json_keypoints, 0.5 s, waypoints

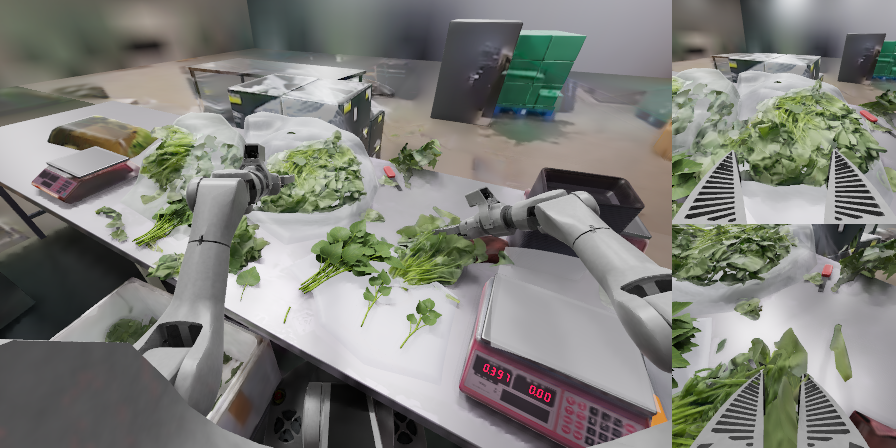R 469 -319 78, 62 36 -69, 50 -87 -1, 46. L 521 235 241, 91 1 -42, 1 -100 0, 119. Base. Camera -228 28 659, 78 1 -63, 1 -100 0
{"right": {"points": [394.8, -362.2, 160.8, 452.9, -289.9, 77.9, 485.7, -347.1, 77.2]}, "left": {"points": [411.9, 234.3, 291.4, 521.5, 166.1, 240.9, 520.0, 304.8, 241.0]}, "base": [0.0, 0.0, 0.000]}

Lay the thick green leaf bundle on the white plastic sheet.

{"right": {"points": [390.8, -365.8, 222.3, 458.9, -314.7, 137.0, 469.4, -333.2, 137.0]}, "left": {"points": [412.0, 234.3, 291.7, 521.6, 166.1, 241.1, 520.1, 304.8, 241.2]}, "base": [-0.2, -0.2, 0.000]}
